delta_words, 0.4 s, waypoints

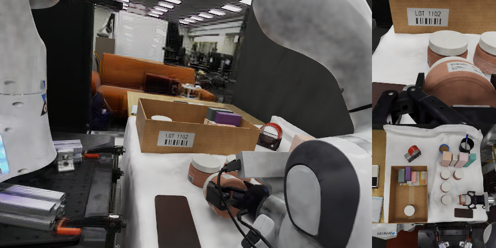R 149 268 432, -25 31 92, 96 -2 26, 86. Camera 347, 6 31 95, 98 -19 0

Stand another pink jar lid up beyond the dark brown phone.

R right 1 up 3 near 2 tipaway 1 tipleft 1 close 40
